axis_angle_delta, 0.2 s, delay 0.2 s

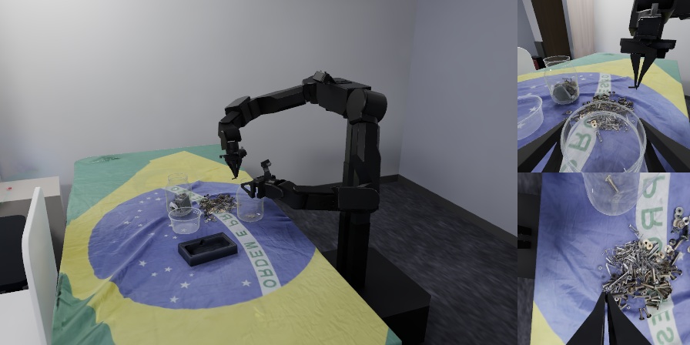R 460 -44 127, -3 30 -95, 99 14 1, 2. L 456 126 150, 50 -86 -8, -87 -50 1, 73. Camera 985 1688 796, -32 -88 -34, -94 34 0

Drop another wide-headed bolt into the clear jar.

right position: -0.6 6.4 8.6; rotation: 0.76 -0.03 -0.64 15.4; gripper: 0.0
left position: 0.0 0.0 0.0; rotation: 0.83 -0.50 0.23 0.1; gripper: 6.6
